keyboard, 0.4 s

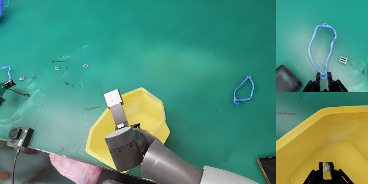R -128 660 238, -14 86 48, 96 0 28, 14. L -695 666 468, -43 72 54, 81 5 58, 15. Camera 706, -12 86 50, 99 14 0

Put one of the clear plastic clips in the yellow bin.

R> f1 z20 L> a14 f24 w12 i1 q2 j1 x15
